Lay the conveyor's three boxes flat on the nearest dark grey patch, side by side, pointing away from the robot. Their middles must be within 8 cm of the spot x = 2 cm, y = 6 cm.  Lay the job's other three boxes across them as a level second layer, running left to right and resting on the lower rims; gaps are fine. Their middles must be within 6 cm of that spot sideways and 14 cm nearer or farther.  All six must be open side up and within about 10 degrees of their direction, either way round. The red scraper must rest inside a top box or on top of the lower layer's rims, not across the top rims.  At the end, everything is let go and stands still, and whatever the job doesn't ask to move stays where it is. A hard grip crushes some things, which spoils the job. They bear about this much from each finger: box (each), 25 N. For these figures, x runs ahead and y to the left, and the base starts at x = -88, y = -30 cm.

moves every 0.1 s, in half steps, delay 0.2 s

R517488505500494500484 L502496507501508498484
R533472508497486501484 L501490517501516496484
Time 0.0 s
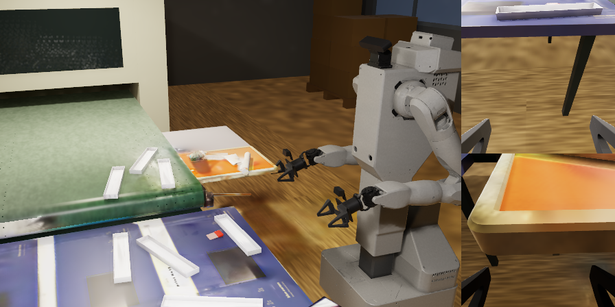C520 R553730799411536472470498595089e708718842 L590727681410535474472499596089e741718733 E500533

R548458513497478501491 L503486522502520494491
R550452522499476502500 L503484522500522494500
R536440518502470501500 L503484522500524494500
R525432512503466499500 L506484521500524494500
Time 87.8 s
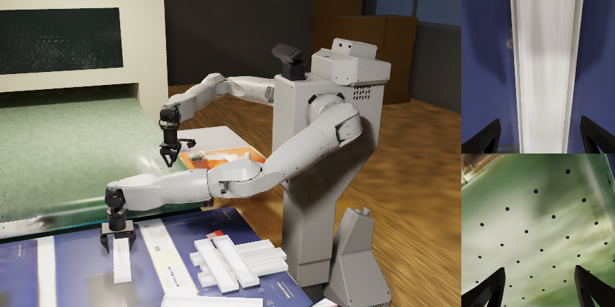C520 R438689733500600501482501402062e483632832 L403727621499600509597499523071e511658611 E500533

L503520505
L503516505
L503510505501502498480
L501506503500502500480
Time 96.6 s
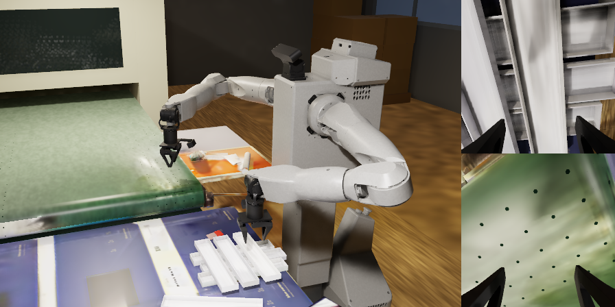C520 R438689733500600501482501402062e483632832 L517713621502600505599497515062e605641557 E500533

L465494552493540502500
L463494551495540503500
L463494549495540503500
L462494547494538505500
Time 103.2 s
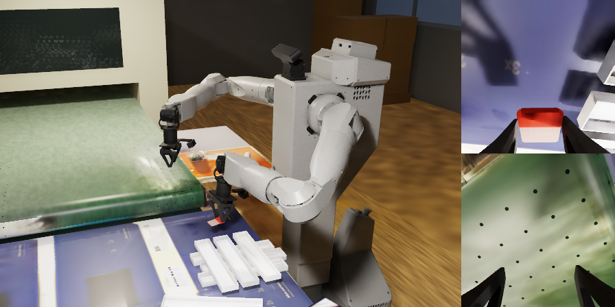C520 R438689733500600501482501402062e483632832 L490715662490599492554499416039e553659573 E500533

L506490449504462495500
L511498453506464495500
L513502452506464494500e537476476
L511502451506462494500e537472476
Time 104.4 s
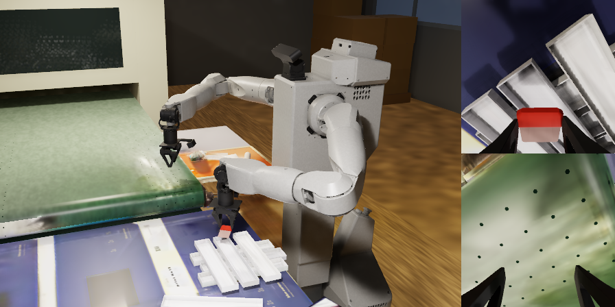C520 R438689733500600501482501402062e483632832 L496712636502600504598498478039e576649561 E500533

L509500451508462501500
L512504449508462501500
L514504450508462501500
L513506454506466500500
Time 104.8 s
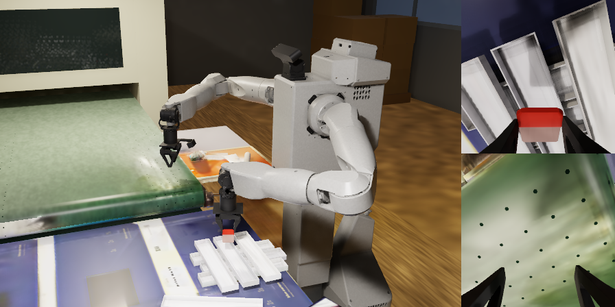C520 R438689733500600501482501402062e483632832 L497712628501599511600499504039e586647559 E500533

L511508457504470499500
L508508467504476501500
L504504482502488501500
L504508489502494501500
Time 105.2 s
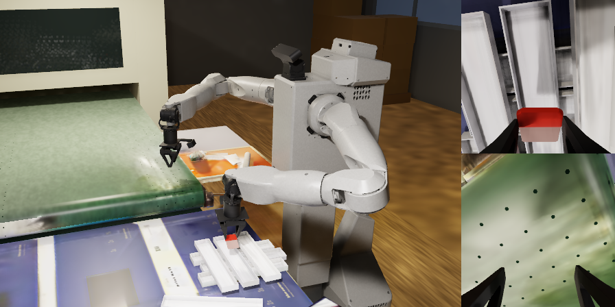C520 R438689733500600501482501402062e483632832 L499713620497599515597499526039e594645558 E500533

L499512491502494501500
L501516492502492501500
L501516490500492500500
L501514490500494500500
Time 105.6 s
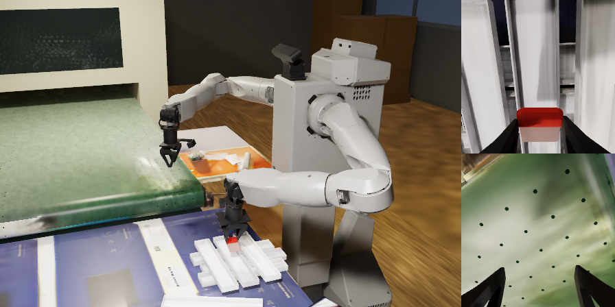C520 R438689733500600501482501402062e483632832 L500715619497599516595498530039e597645558 E500533

L499514489502494501500
L500510494
L499504496
hold
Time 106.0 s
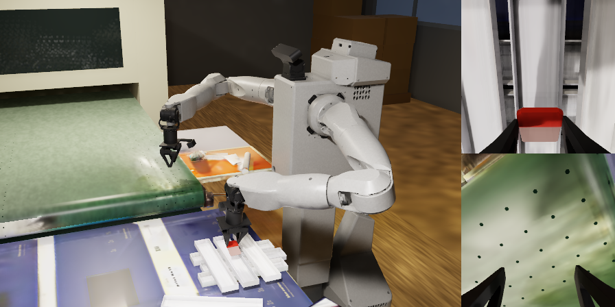C520 R438689733500600501482501402062e483632832 L500717617496598517594498533039e598645558 E500533

hold
L496498499
L496498499
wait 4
L500510500
L501518498
L501520498
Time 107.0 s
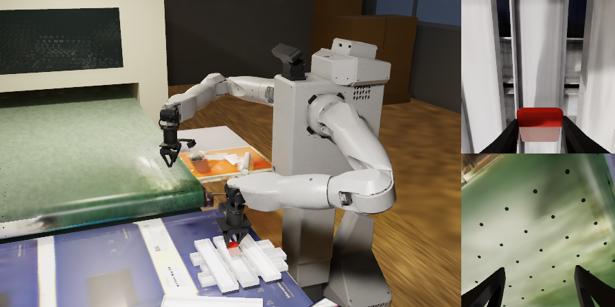C520 R438689733500600501482501402062e483632832 L500717617496598517594499534039e598646558 E500533

L502518501
L499512504
L501514504
L501516503
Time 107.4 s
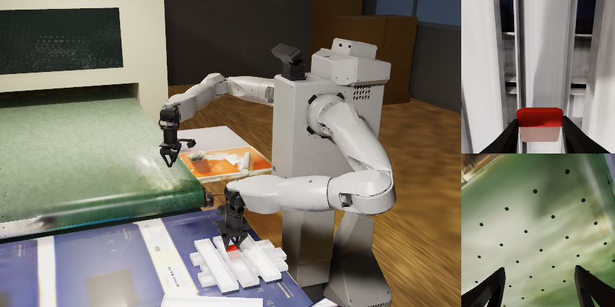C520 R438689733500600501482501402062e483632832 L499720616495598517594499535039e598646558 E500533

L503518503
L503514503
L503508503
L501502503
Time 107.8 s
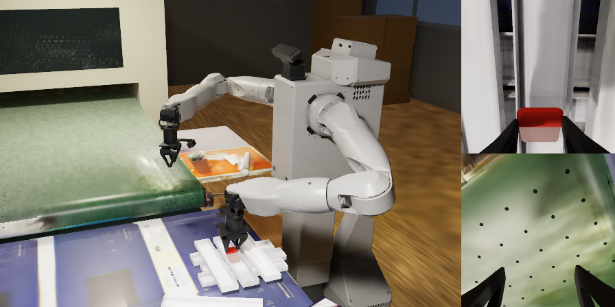C520 R438689733500600501482501402062e483632832 L499722616495598517594499535039e598647558 E500533

hold
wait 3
L502502501500502500511
L500500500500502500511
L500500500500500500507
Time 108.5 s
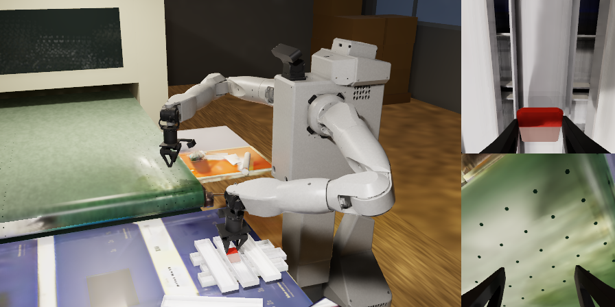C520 R438689733500600501482501402062e483632832 L500722616495598517594498534042e598647558 E500533

hold
hold
hold
L500480500
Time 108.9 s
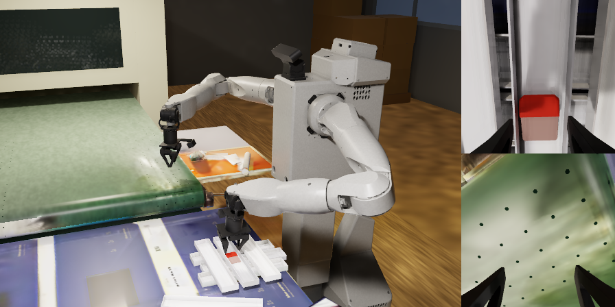C520 R438689733500600501482501402062e483632832 L500723616495598517594498534048e598647558 E500533

L500460500
L501440496
L497426489
L498424479
L505428472
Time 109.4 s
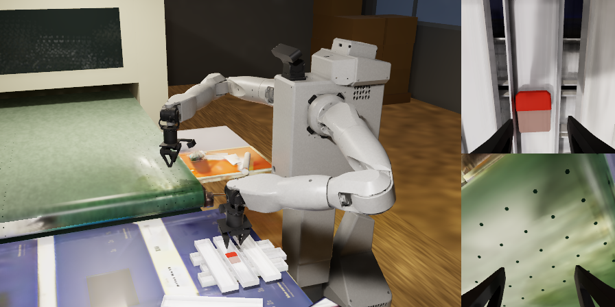C520 R438689733500600501482501402062e483632832 L500714617497598518594497533048e599644558 E500533

L507434471
L508436469
L504460480
L502484492
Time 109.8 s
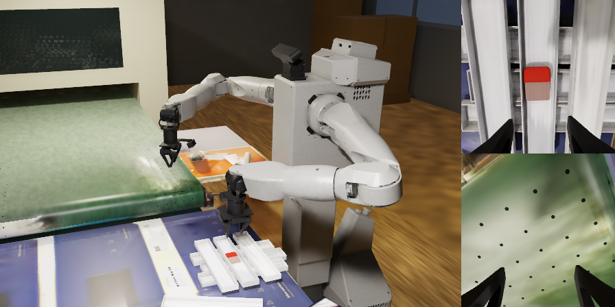C520 R438689733500600501482501402062e483632832 L502702612497599517594497534048e602640557 E500533

L502496501
L501498503
hold
hold
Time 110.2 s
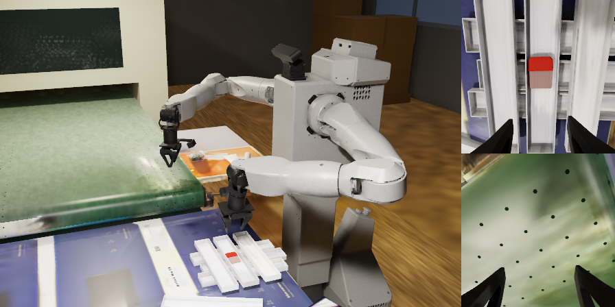C520 R438689733500600501482501402062e483632832 L501699610495599516594499534048e604638557 E500533

hold
hold
hold
hold
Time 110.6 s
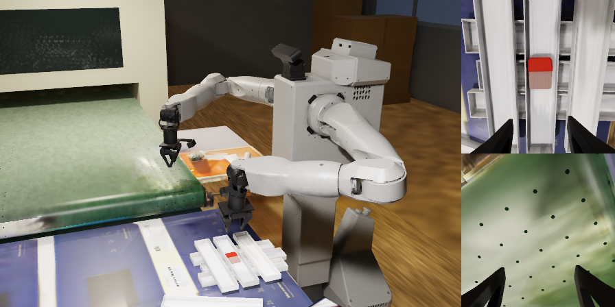C520 R438689733500600501482501402062e483632832 L502699610495599517594499534048e604638557 E500533

hold
hold
hold
hold
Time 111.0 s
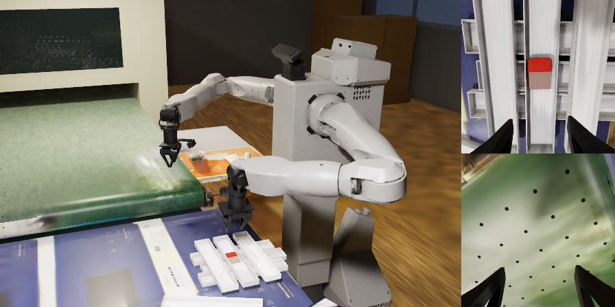C520 R438689733500600501482501402062e483632832 L502699610495598517594499534048e604638557 E500533

hold
hold
hold
hold
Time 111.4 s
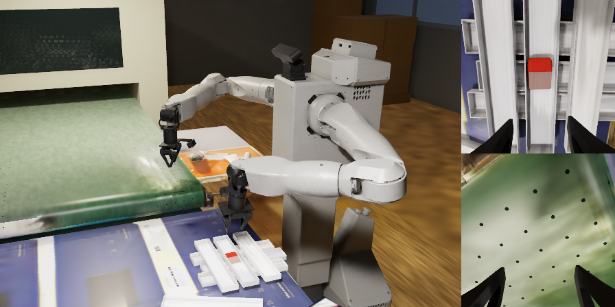C520 R438689733500600501482501402062e483632832 L502699610495598517594499534048e604638557 E500533

done
